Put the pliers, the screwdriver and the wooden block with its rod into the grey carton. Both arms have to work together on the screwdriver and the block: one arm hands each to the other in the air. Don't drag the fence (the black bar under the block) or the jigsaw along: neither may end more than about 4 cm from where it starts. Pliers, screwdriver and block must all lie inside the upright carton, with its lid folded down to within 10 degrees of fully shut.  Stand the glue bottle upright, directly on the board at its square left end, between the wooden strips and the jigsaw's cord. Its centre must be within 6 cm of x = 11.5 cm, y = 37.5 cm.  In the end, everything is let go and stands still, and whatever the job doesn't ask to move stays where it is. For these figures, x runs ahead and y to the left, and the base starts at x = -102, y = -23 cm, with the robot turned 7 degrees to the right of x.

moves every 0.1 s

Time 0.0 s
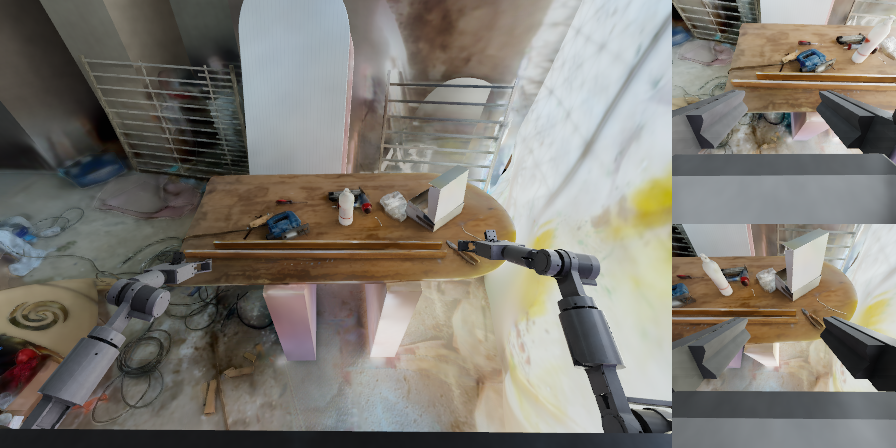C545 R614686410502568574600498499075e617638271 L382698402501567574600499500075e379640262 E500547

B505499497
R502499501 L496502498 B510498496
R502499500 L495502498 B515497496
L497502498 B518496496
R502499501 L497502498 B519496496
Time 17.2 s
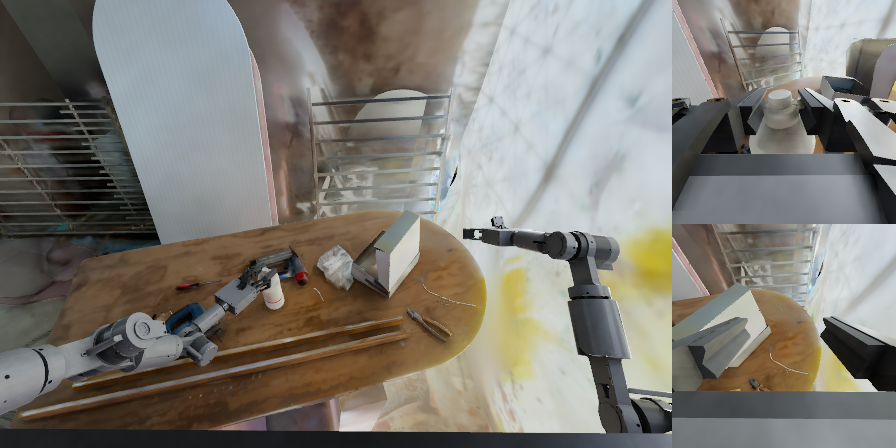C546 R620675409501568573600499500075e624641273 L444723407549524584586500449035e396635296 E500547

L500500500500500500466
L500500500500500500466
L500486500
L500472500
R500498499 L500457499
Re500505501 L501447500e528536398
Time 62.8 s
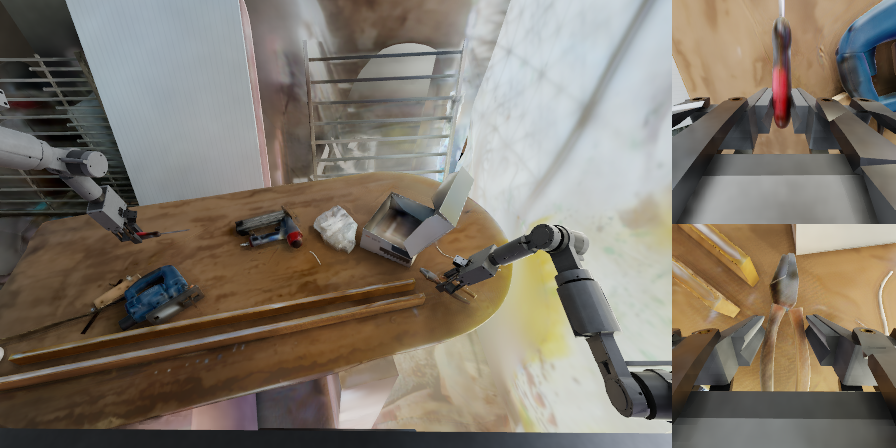C546 R580699375468591526563500578045e620638281 L331684409495598520523521405017e349544339 E500547

R482450492
R483451492
R483451492
R483451491
R483452491
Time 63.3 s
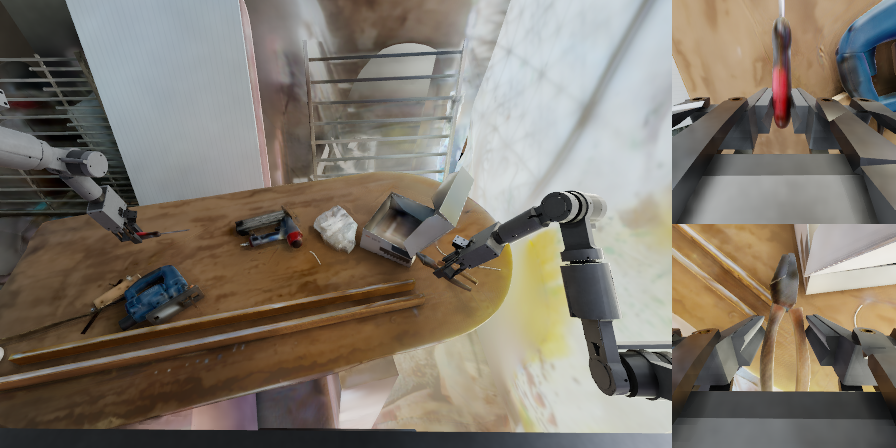C546 R571673371468591526563500578045e616635289 L331684409495598520523521405017e349544339 E500547

R482451492
R482450492
R483450492
R482451492
R482451492
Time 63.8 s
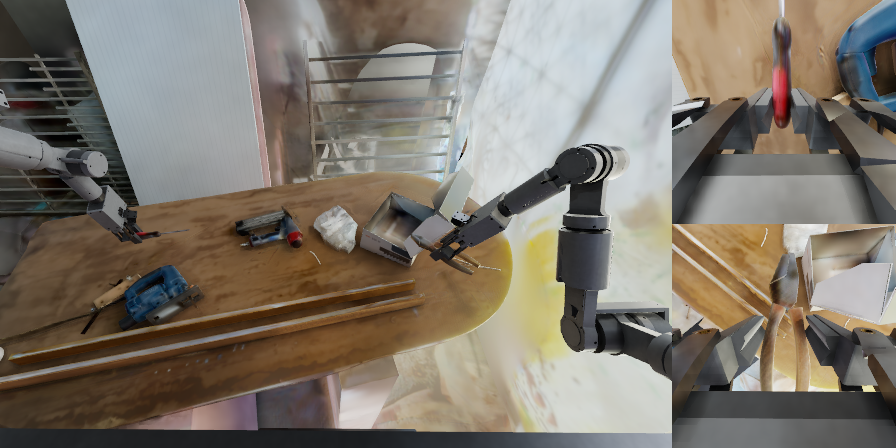C546 R562646366468591526563500578045e608628304 L331684409495598520523521405017e349544339 E500547

R485457494
R488465495
R493481497
R498495500
Re505499501
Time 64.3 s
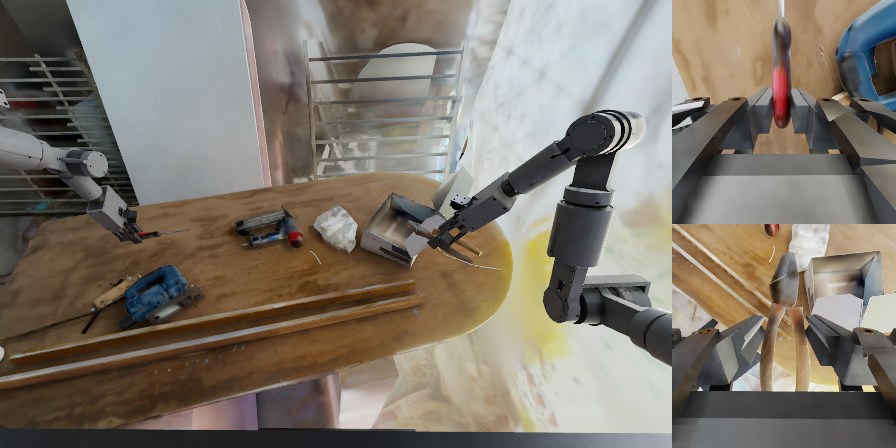C546 R557634364467591526562500578045e602621313 L331684409495598520523521405017e349544339 E500547

hold
hold
hold
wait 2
R498500503500501501490e500500500
R493501510499504502490e499498502
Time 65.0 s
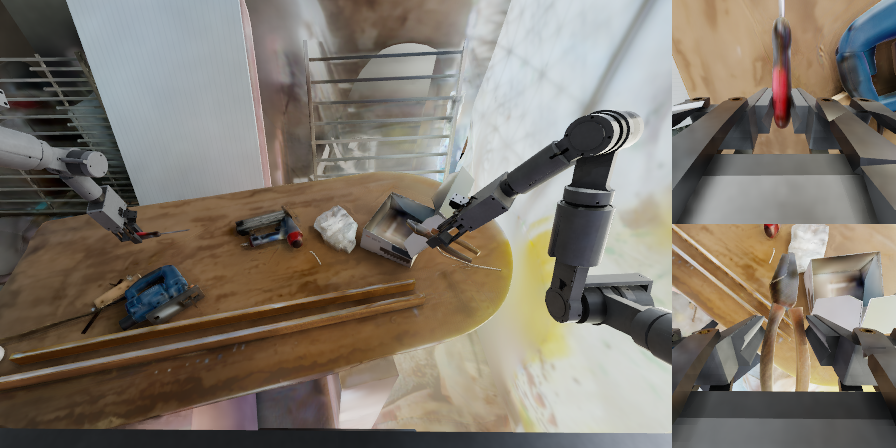C546 R556635366467590527564501577045e602621313 L331684409495598520523521405017e349544339 E500547

R486504520498507502490e497496505
R480507530497509503490e494493507
R476510538497512504490e493492509
R474514544497516504490e492490510
R474519549496518504490e491488512
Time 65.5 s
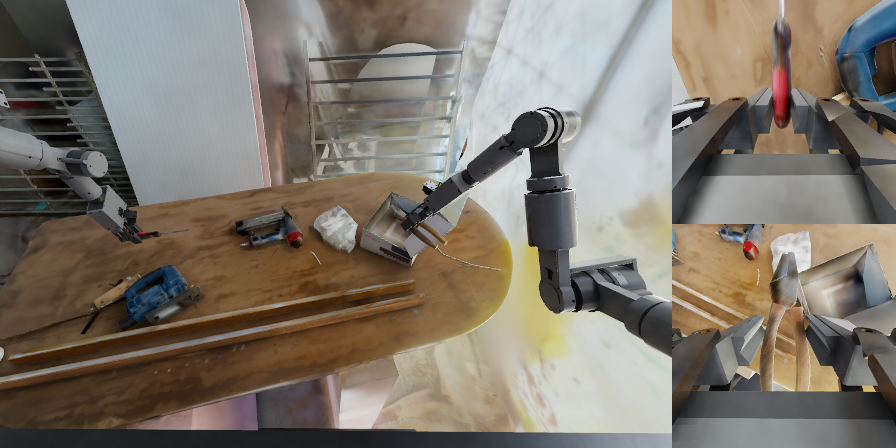C546 R545641385467590529580510559045e599617317 L331684409495598520523521405017e349544339 E500547

R475524553497519503490e491486513
R479529554498521502490e490486513
R486532555499522501490e490485513
R493533555500522500490e490484513
R501534552501521499490e491484512
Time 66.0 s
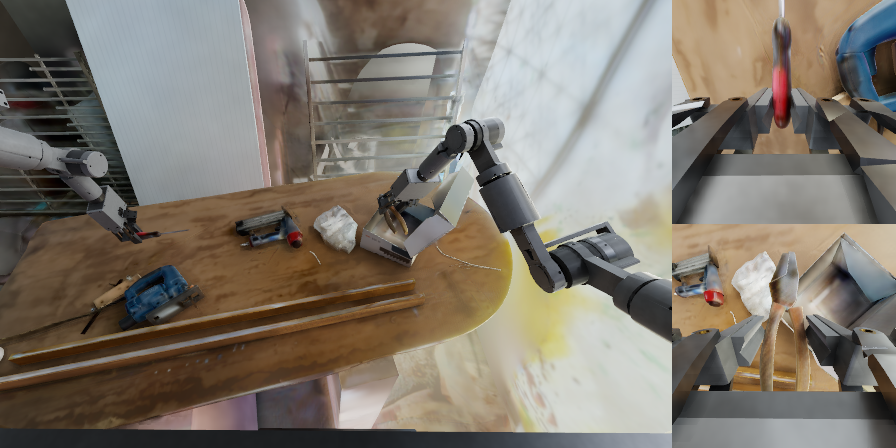C546 R537658414479590538597514521046e594610324 L331684409495598520523521405017e349544339 E500547

R508530549503520499490e492485511
R514529545504519499490e493487509
R517524541505516499490e494488508
R520519535505514499490e496490507
R519515527505511499490e497492505
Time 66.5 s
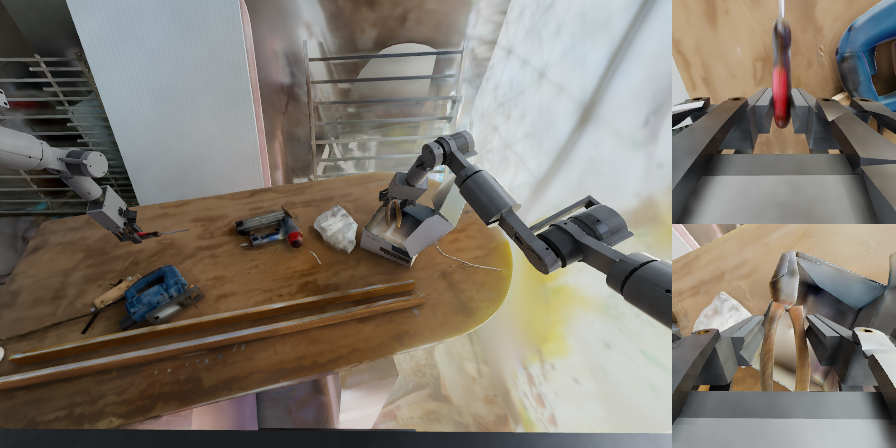C546 R546672436494587549599512490046e591603329 L331684409495598520523521405017e349544339 E500547

R515509520504508499490e498494504
R509504511502505500490e498495503
R503501504e500498501
hold
hold
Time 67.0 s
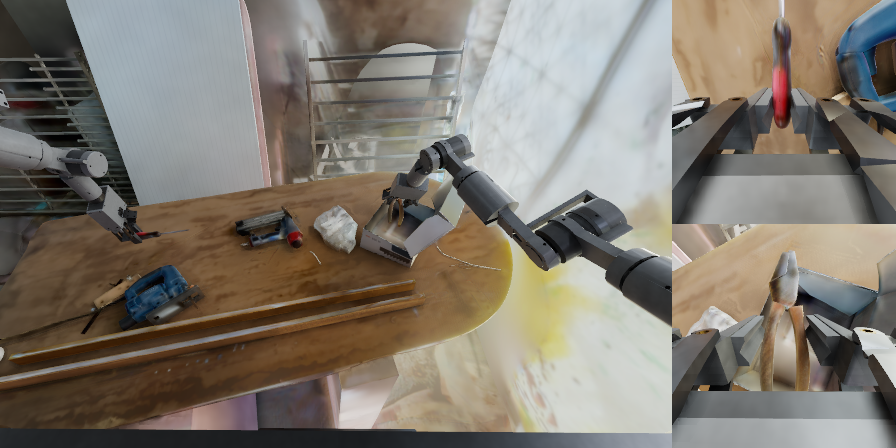C546 R550674440498585552598512484046e590602330 L331684409495598520523521405017e349544339 E500547

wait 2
R500505501
R501511501
R501514500
R500514500
R500509499
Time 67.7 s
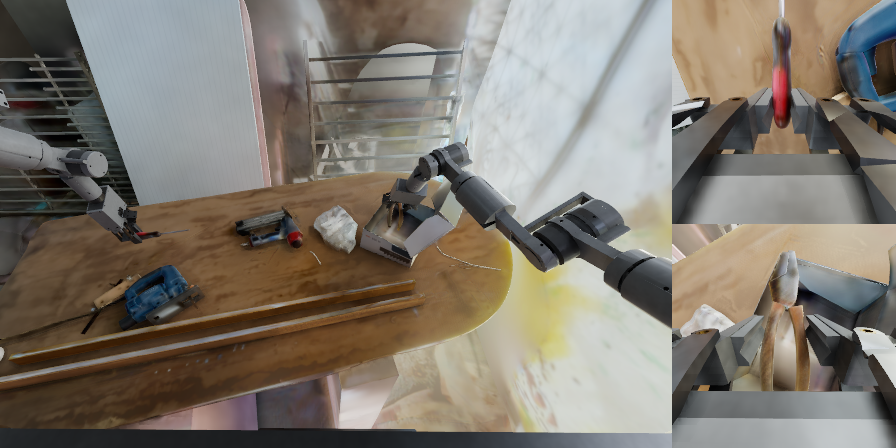C546 R550680441498585552598512484046e589602329 L331684409495598520523521405017e349544339 E500547

R500509500
R500512500
R500513500e491502496
R499513500e490501496
R499515499
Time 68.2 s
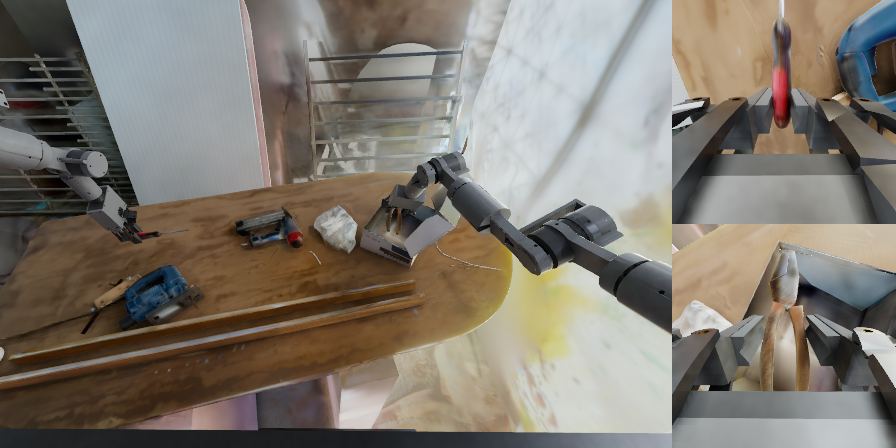C546 R550686441498585553598512484046e586603328 L331684409495598520523521405017e349544339 E500547

R500514500
R500513500
R499512500
R499513500
R500513500
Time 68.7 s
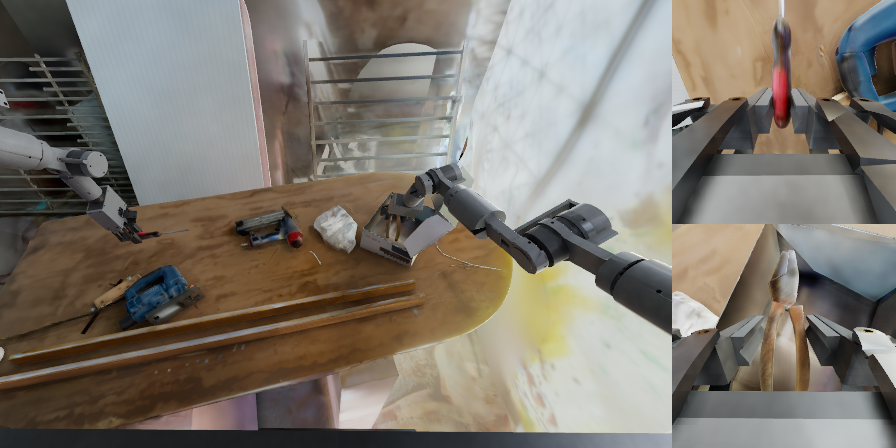C546 R550694440498585552598512484046e584601328 L331684409495598520523521405017e349544339 E500547

R500511500
R499510500
R499510500
R500509500
R500507500
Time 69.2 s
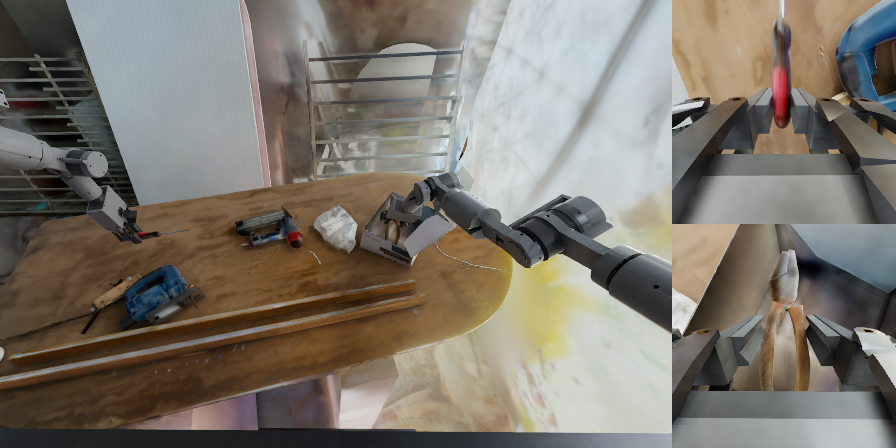C546 R550700440498585552598512484046e580598329 L331684409495598520523521405017e349544339 E500547

R499506500
R499504500
R499503501
R500504501
R500505500
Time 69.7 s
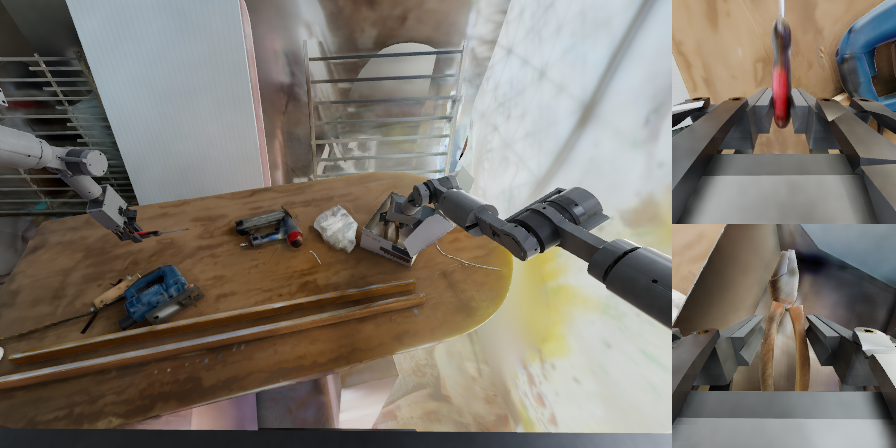C546 R550702440498585552598512484046e578595330 L331683409495598520523521405017e349543339 E500547

R500506500
R500504500
R500504500
R500504501
R500504501
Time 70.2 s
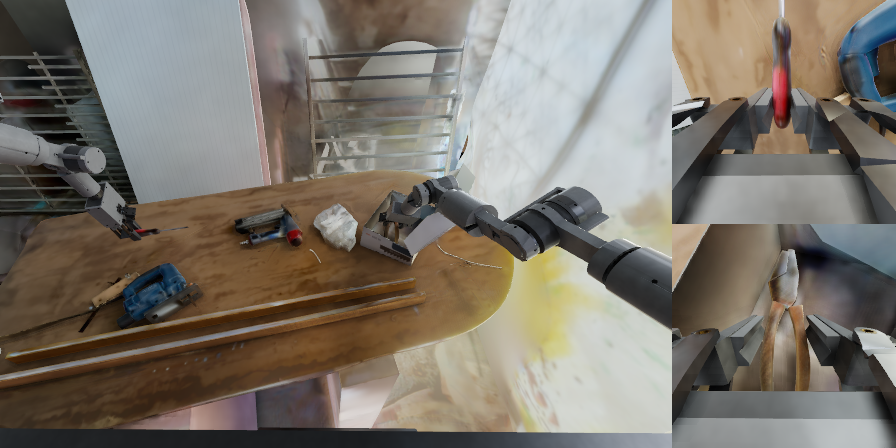C546 R556701443498585552598512485046e584595333 L338681412495598521523521405017e355541341 E500547

R500505500
R500503500
R500503500
R499504500
R500505500
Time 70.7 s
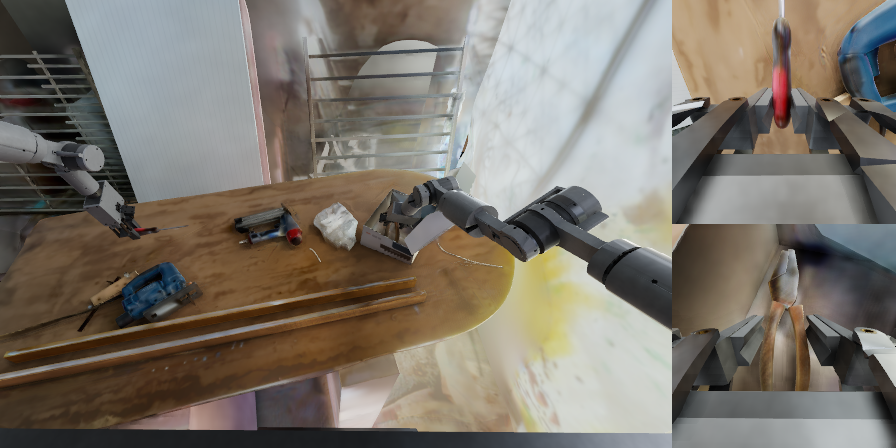C546 R554699444498585552598512484046e581593333 L335677414495598521523521405017e352538342 E500547

R500503501
R500504501
R500505500
R500502500
hold
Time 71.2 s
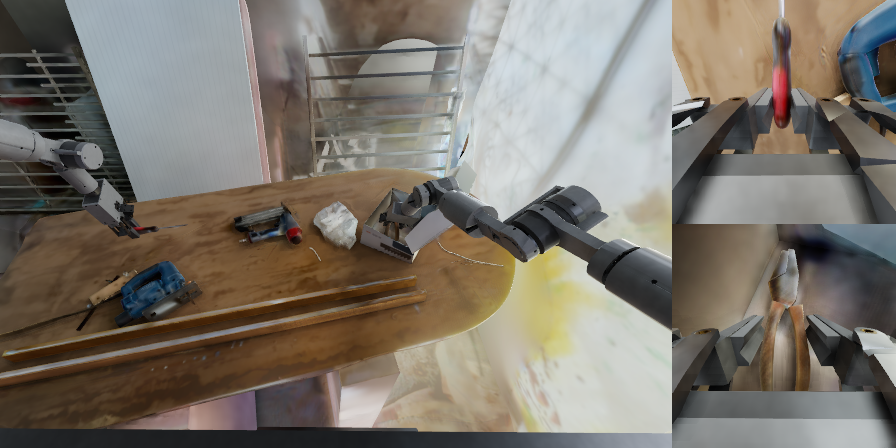C546 R553699444498585552598512484046e581593333 L335676414495598521523521405017e352537342 E500547

hold
hold
hold
hold
R500500500500500500514
R500500500500500500512
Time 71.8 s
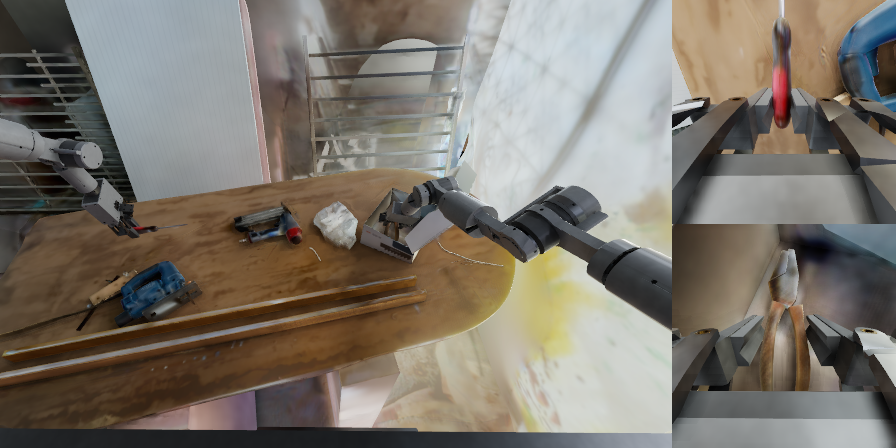C546 R553699444498585553598512484049e581594333 L335675414495598521523521405017e352536342 E500547

R500501500500500500512
R500501500500500500506
hold
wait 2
R501488498
R501476495
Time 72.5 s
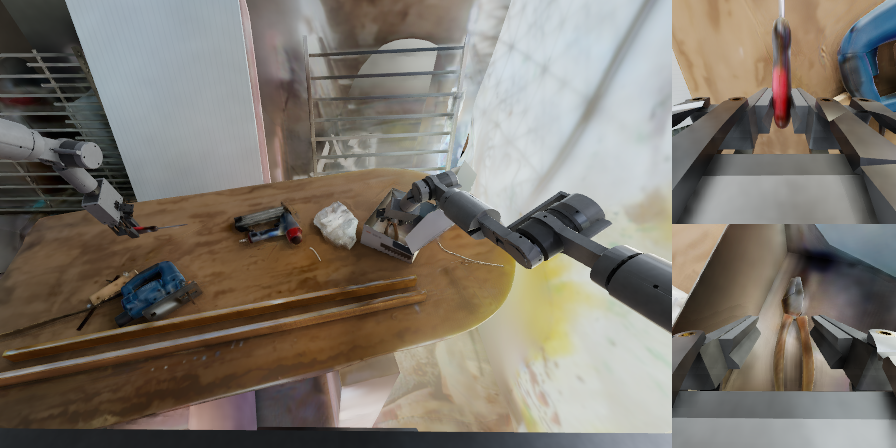C546 R551694444497585553598513485056e585597332 L334675414495598521523521405017e352536342 E500547

R505468493
R505462491
R499457494
R494455496
R493457497
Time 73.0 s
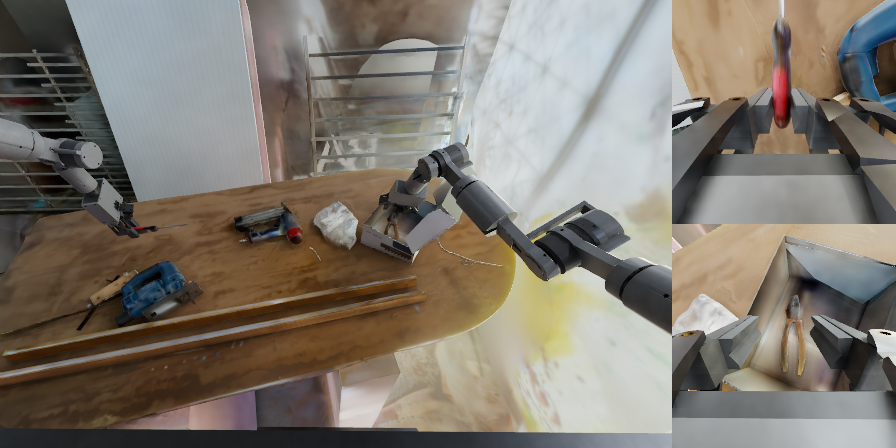C546 R551673440498585552598512484056e593603330 L335675414495598521523521405017e352536342 E500547

R491455499e490490505
R492463500e488490504
R493471500
R496485500
R499496500
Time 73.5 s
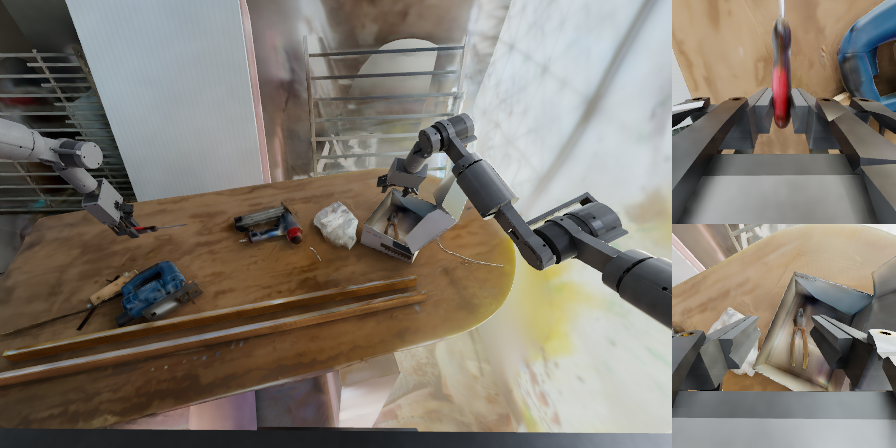C546 R548657441498585553598513484056e591599332 L335675414495598521523521405017e352536342 E500547

hold
hold
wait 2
L511500505501503499490e503501501
L542500517502510497490e510502505
L582498531504520494490e519504510
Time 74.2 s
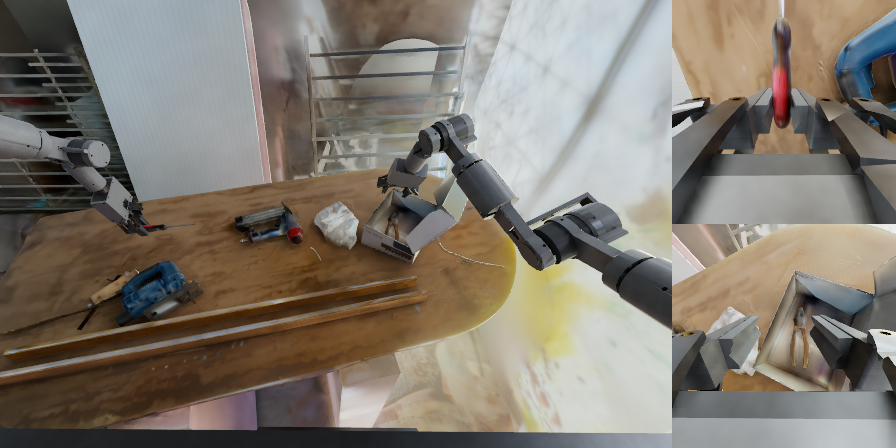C546 R548657441498585553598513484056e591599332 L347675418500597523512522403017e355537344 E500547

L619494538507529492490e529505513
L651489535509534490490e537505515
L671483524511537489490e542507515
L601489509506521493490e525505508
L604485499506522493490e527506507
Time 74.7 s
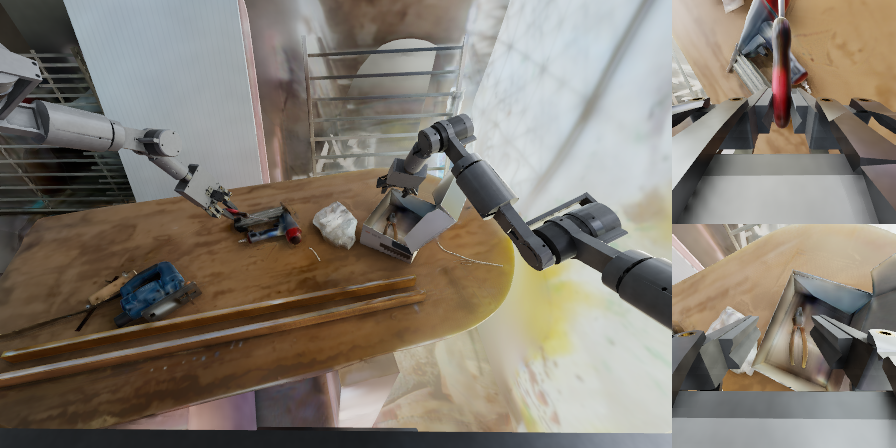C546 R548657441498585553598513484056e591599332 L417669430531591528465538415017e372540349 E500547

L657473489511534489490e540509509
L603481488507520492490e527505505
L595479480507519492490e526505504
L629468467510528489490e536509504
L626466459509525488490e537509502
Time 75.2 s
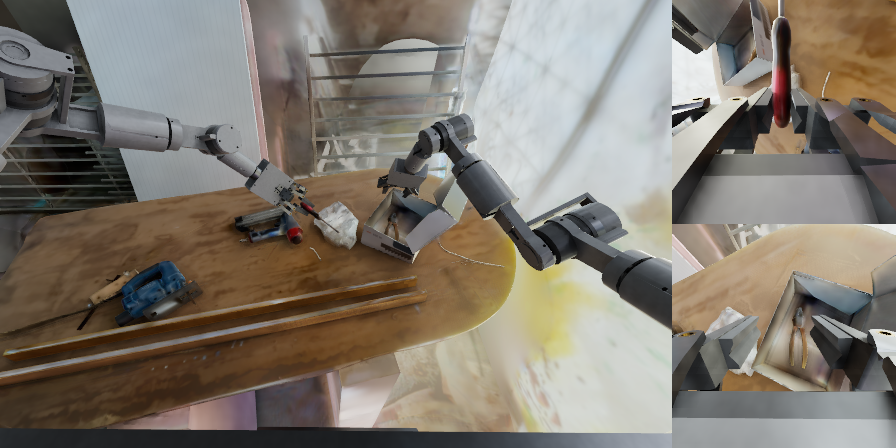C546 R549657440498585553598512484056e591599332 L485654417559578520439560448017e388543352 E500547

L592473463507518491490e528506501
L553483476504511495490e516504500
L519494491502504498490e506502500
L502500499
hold
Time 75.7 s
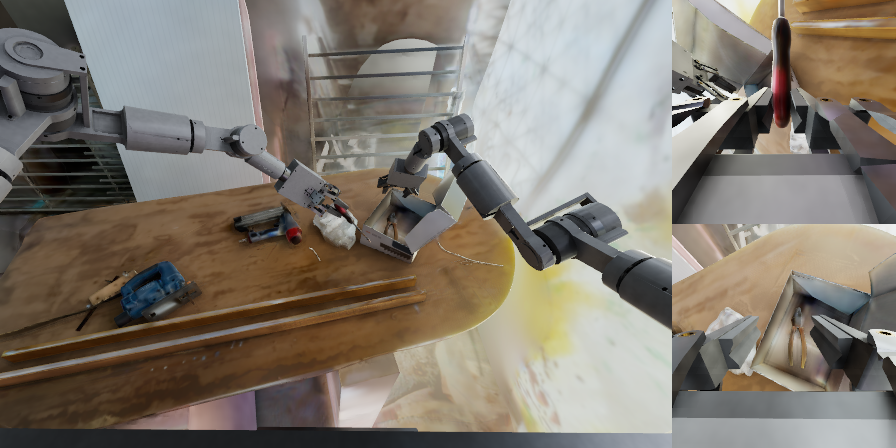C546 R549657440498585553598512484056e591599332 L504647409567572516437567460017e396545352 E500547

hold
hold
R496500498499499501500e500500500
R488498491498497504500e503502500
R477493481496494508500e507505498
R467488471495491511500e510507498
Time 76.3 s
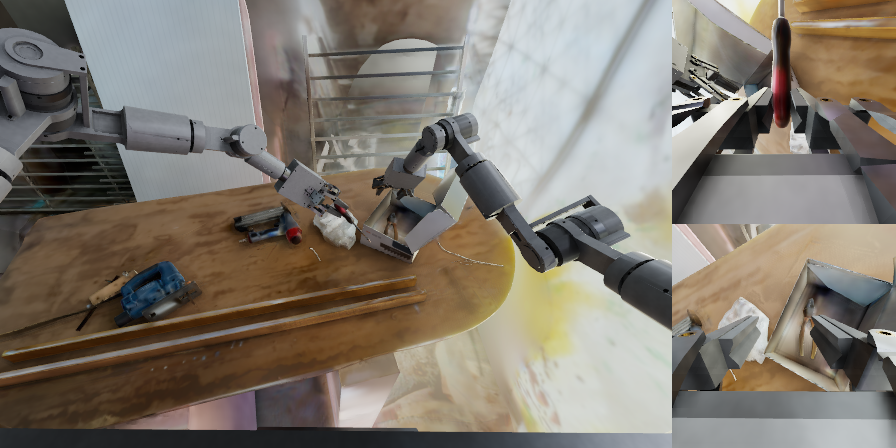C546 R540655434487586549597520490056e593600332 L504647409567572516437567460017e396545352 E500547

R462483463494489513500e514509497
R460479456494486514500e515509496
R462474450494484514500e516510495
R467472446495483513500e516510495
R471471447496483512500e515509495
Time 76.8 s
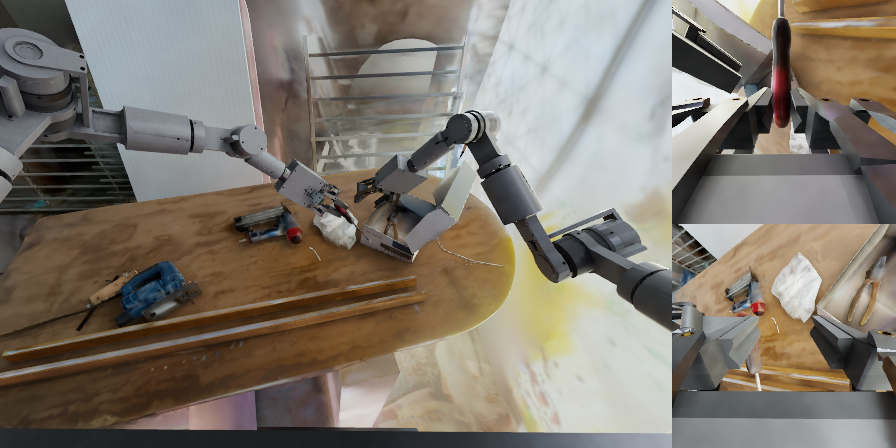C546 R520641409454583531589544514056e600605330 L504648409567572516437567460017e396545352 E500547

R479476452497485509500e513507496
R486480461499488507500e510506496
R493489477499493504500e506504497
R498497492e502501500
hold
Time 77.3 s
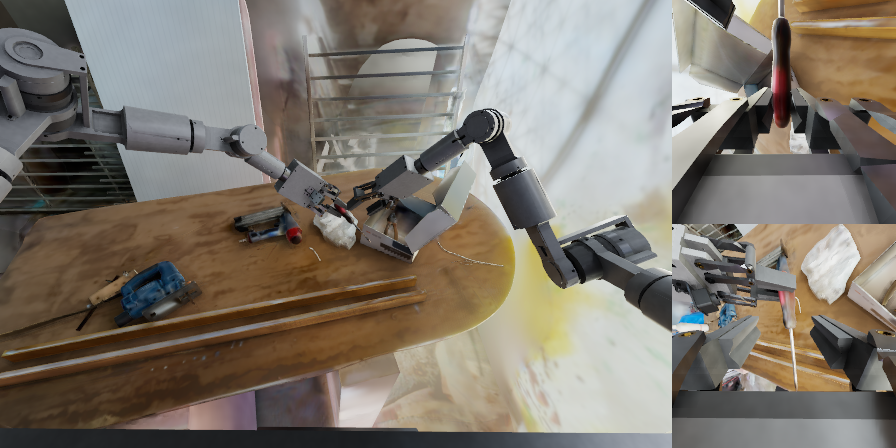C546 R514634395442579522581552525056e604607328 L504648409567572516437567460017e395545352 E500547

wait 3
R492513505e495503498
R477538513e485507494
R476543512e483507493
R488522505e492504496
R497505500
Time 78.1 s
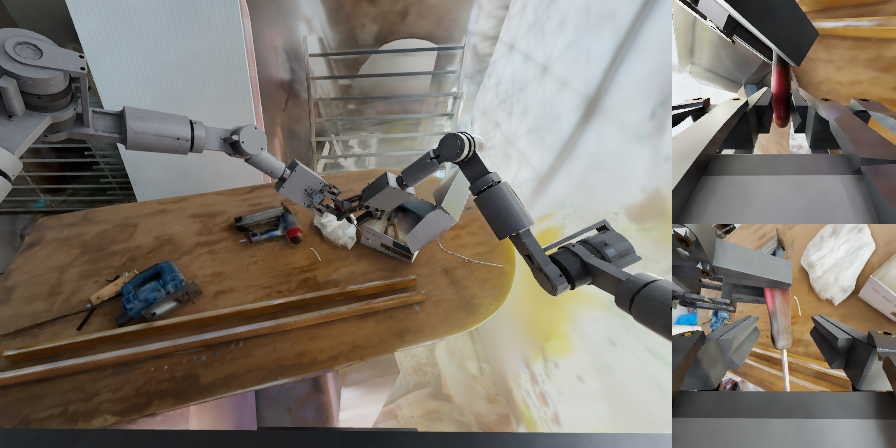C546 R507648399443579521582552525056e599609326 L504648409567572516437567460017e395545352 E500547

hold
hold
hold
R500500500500500500460
R500500500500500500460
R500500500500500500460
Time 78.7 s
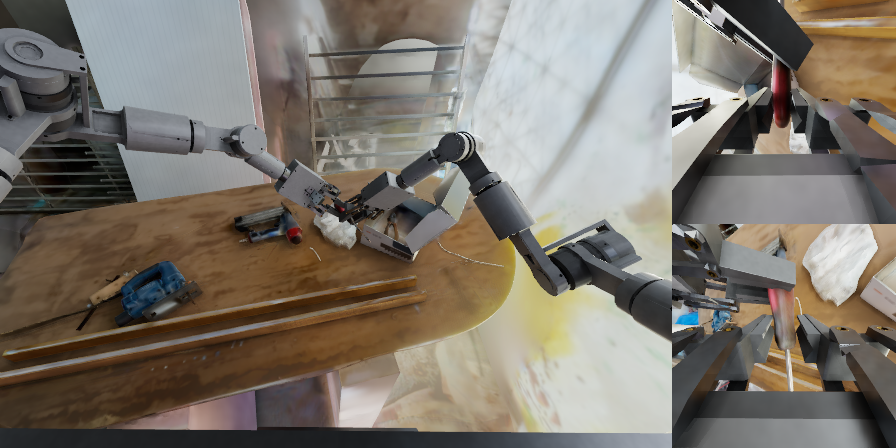C546 R507647399442579521581553526025e599609326 L504648409567572516437567460017e395545352 E500547

R500500500500500500474
R500501500500500500477
R500501500500500500477
R500500501500500500477
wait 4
L501500499500500500539
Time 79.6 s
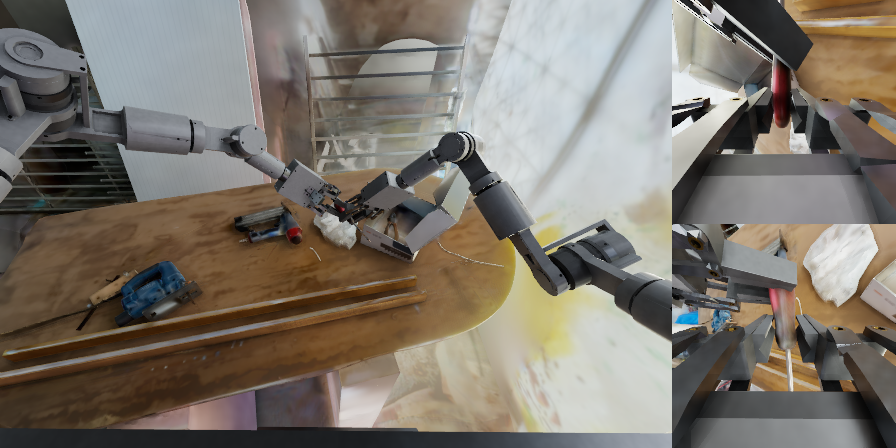C546 R507647399442579521581552526024e599609326 L504648409567572516437567460019e395545352 E500547

L500500500500500500539
L500500500500500500535
L500501499500500500515
hold
hold
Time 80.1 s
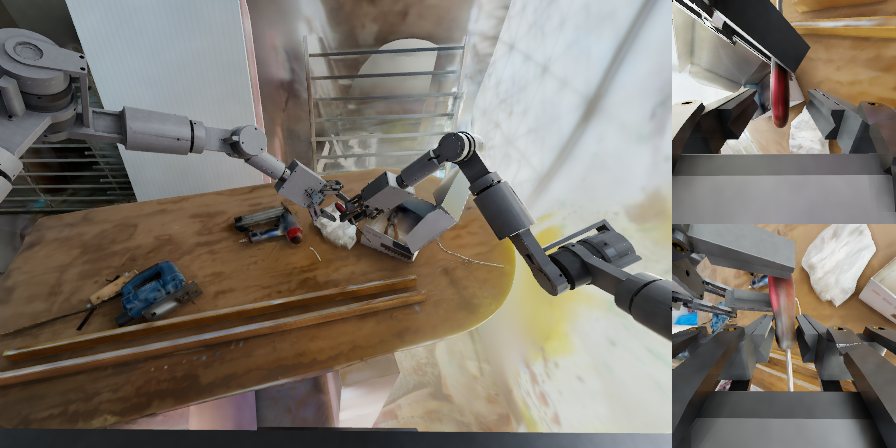C546 R507648399443579522581552526024e599609326 L504648409567572516437567460055e395544352 E500547

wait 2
L493491498
L486481497
L480473496
L476467496
L479470497
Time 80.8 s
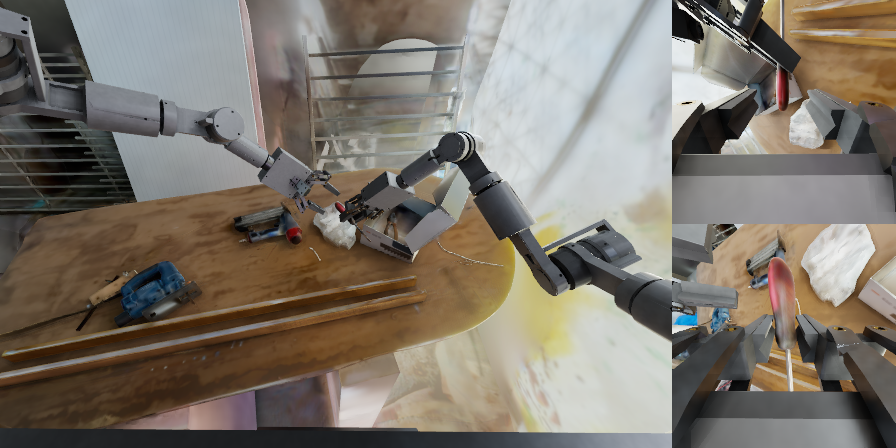C546 R507648399443579522581552526024e599609326 L495636406567572516437567461055e386534351 E500547

L483475497
L491487498
L498496501
hold
hold
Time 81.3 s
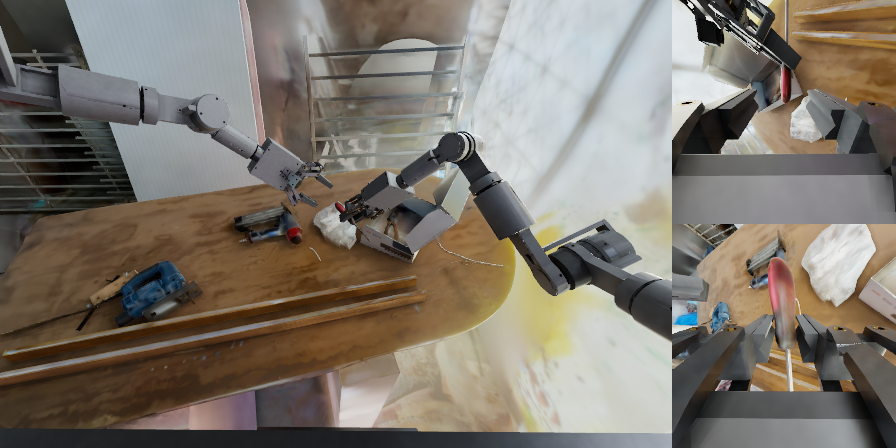C546 R507648399443579522581552526024e599609326 L491631406567572516438567461055e382529350 E500547

hold
R501500502e500501500
R504500509501502499490e498500500
R507499518503505499490e496500500
R510499527504507499490e494499500
R514500533504509498490e491498500
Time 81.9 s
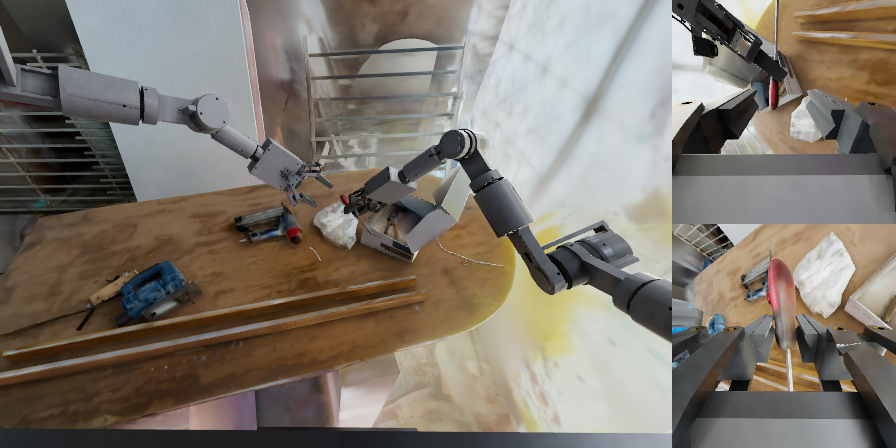C546 R511647409446579530584549521024e597608326 L491631406567572516438567461055e382529350 E500547

R519501538504511497490e489496501
R523502541504512496490e488496501
R528503542505512495490e486495501
R532505542505512495490e486496500
R536508540504513494490e485494500
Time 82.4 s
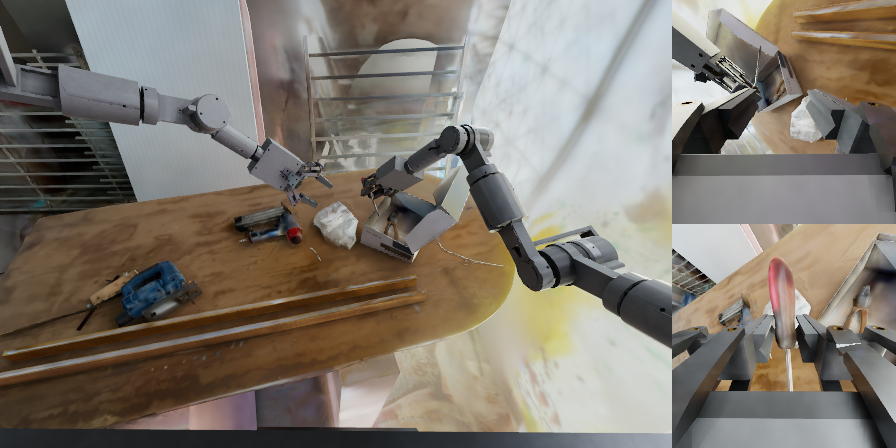C546 R527649431462580547591541504023e591606326 L491631406567572516438567461055e382529350 E500547

R538510536503513492490e484493500
R540512530503512491490e484493500
R540514525502511491490e485494499
R539518520501510490490e485493499
R537519515501508489490e485494499
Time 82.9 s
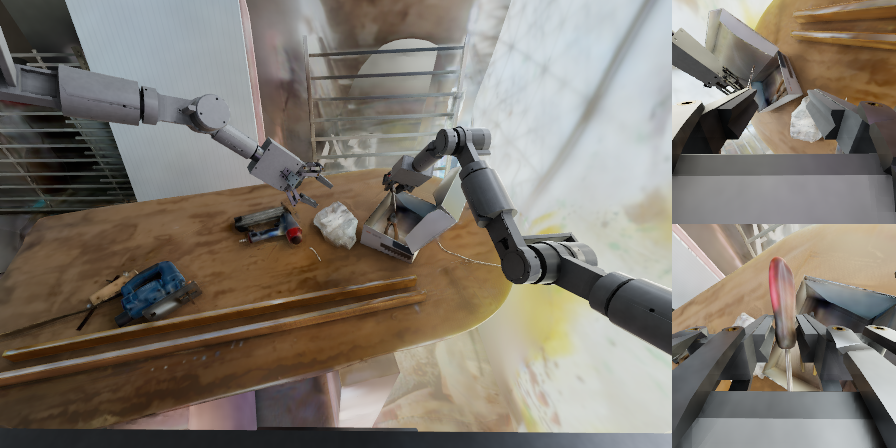C546 R549657445488582556596524486023e582602326 L491631406567572516438567460055e382529350 E500547

R533519510500506490490e485494498
R531520505499505489490e486493498
R526519502499503489490e487494498
R521518500499501490490e487495497
R516517498499500490490e488495497
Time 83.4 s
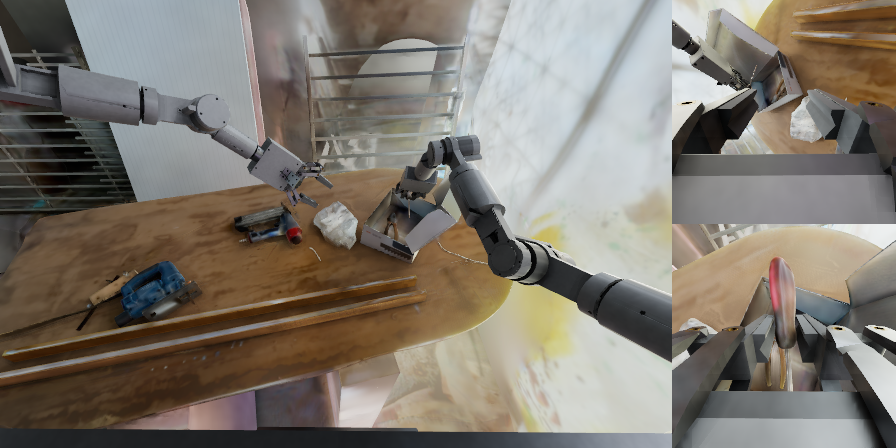C546 R564668447508583555598504480023e575599326 L491631406567572516438567460055e382529350 E500547

R513515496499499491490e490496497
R509513496499498491490e491496497
R506512496499498492490e492496499
R503509497499498494490e493497498
R501506498500498496490e494497499
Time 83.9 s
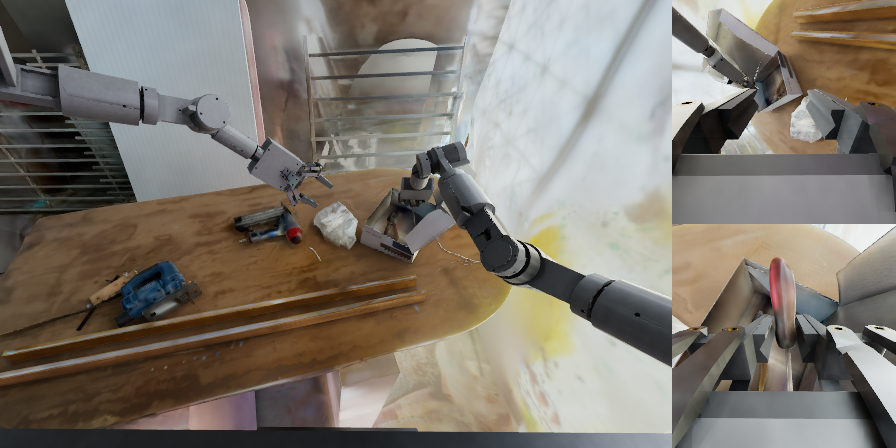C546 R567673445518583554598490483023e571596325 L491631406567572516438567460055e382529350 E500547

R500504498500498497490e496499498
R499504498e498499500
Re500499501
hold
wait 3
R500506500
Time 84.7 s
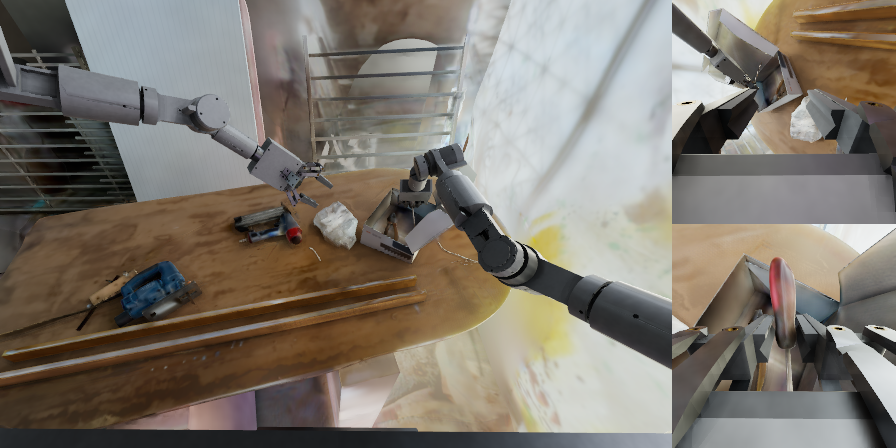C546 R567675445518582554598488485023e570596325 L491631406567572516438567460055e382529350 E500547

R501512500
R500514500
R500514501
R501510500
R501510500
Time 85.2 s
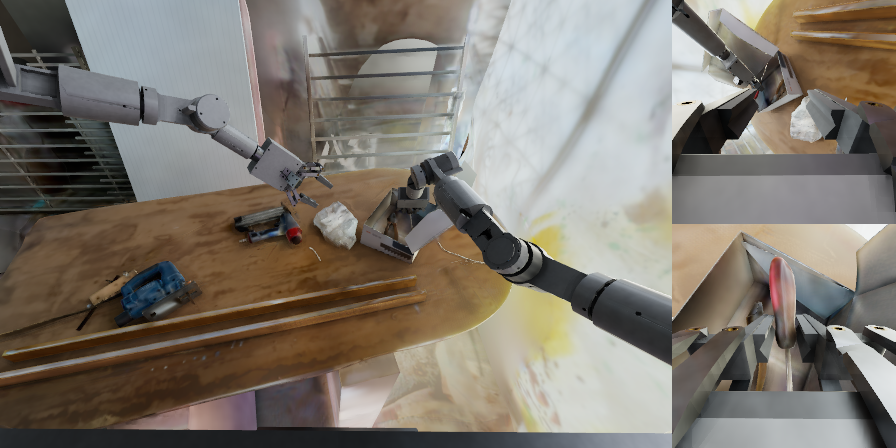C546 R566682444518582554598488485023e573595326 L491631406567572516438567460055e382529350 E500547

R500513500499500499490e511492511
R500514500e512489513
R502512502
R502510502
R501508501
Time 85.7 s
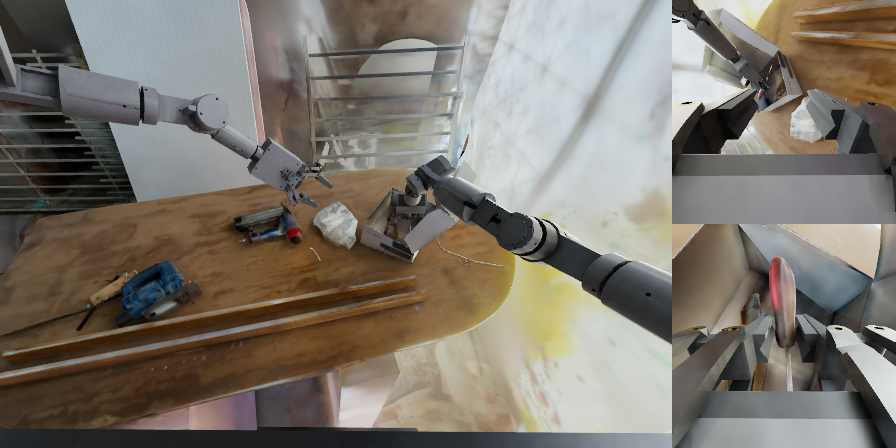C546 R567689444519583553598487485023e578590332 L491631406567572516438567460055e382529350 E500547

R501507501
R501508501
R501507501e499512500
R500508500
R500507500
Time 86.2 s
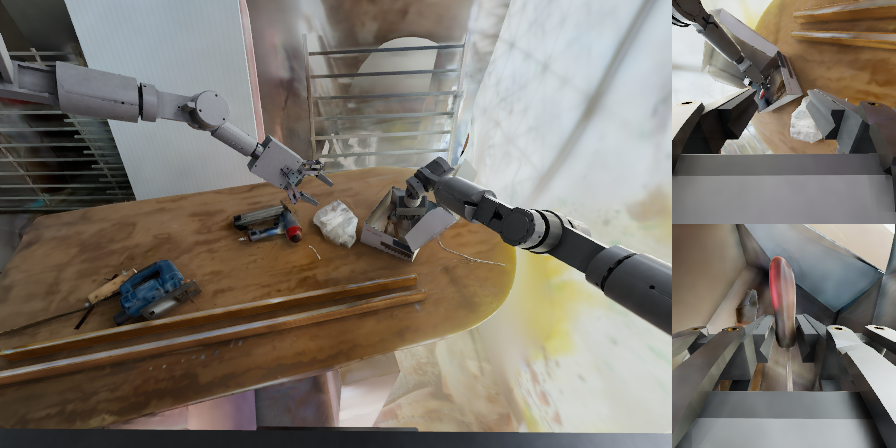C546 R566693442519583553598487485023e579591332 L491632404567572516437567461055e381530347 E500547

R500506501
R500505501
R500504500e499505500 L500498499
R500504501e498505500 L499498499
R500505500 L499498500
